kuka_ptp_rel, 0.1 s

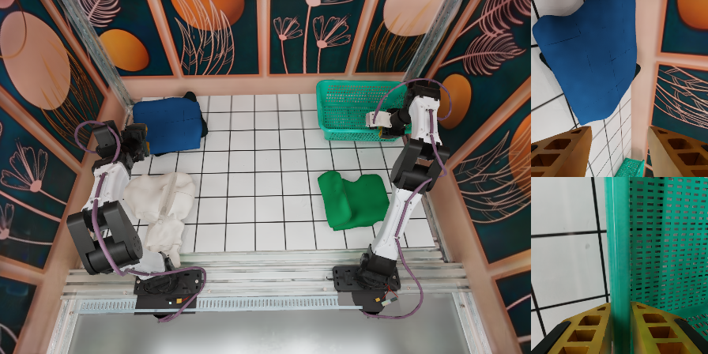R joints -17 134 128 -72 -16 -106, 489 -426 103, 27 19 -94, 96 -6 26, 13. L joints 19 85 57 -8 20 -76, 423 391 187, 84 -8 -55, 54 -5 84, 41. Camera -165 5 946, 49 0 -87, -2 -100 -1

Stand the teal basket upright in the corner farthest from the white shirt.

R: PTP_REL {A1 -0.05, A2 -0.15, A3 -0.29, A4 0.33, A5 -0.05, A6 0.15}
R: GRIP(0.0)
L: PTP_REL {A1 -0.01, A2 0.02, A3 -0.10, A4 0.27, A5 -0.09, A6 0.01}
L: GRIP(41.5)
